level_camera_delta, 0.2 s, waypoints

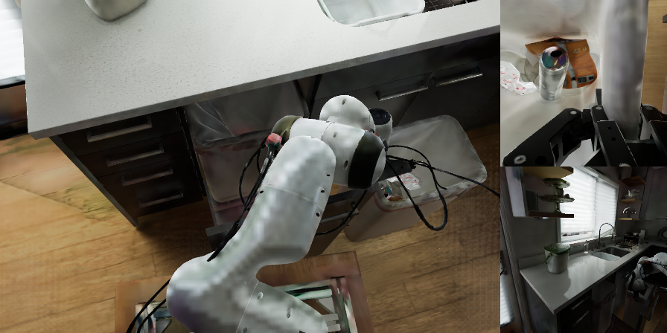R 403 1257 532, 18 98 -11, -95 14 -26, 20. Camera 855, 0 91 41, 100 0 0

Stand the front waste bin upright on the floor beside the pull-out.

R501499498500500501541
